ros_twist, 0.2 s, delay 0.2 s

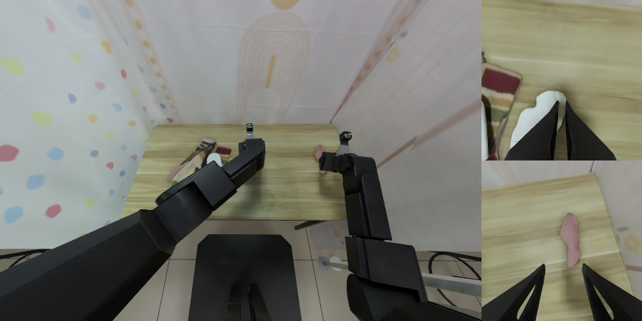R 522 -321 102, 56 -8 -83, -14 -99 0, 57. L 607 -14 37, 45 4 -89, 9 -100 0, 10. Base. Camera 220 23 629, 50 0 -87, 1 -100 0

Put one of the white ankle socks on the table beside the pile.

right_twist: {linear: {x: 0.000, y: 0.000, z: 0.000}, angular: {x: 0.00, y: 0.00, z: 0.00}}
right_gripper: {position: 0.058}
left_twist: {linear: {x: 0.060, y: -0.040, z: -0.022}, angular: {x: -0.04, y: 0.02, z: 0.01}}
left_gripper: {position: 0.000}
cmd_vel: {linear: {x: 0.000, y: 0.000}, angular: {z: 0.00}}
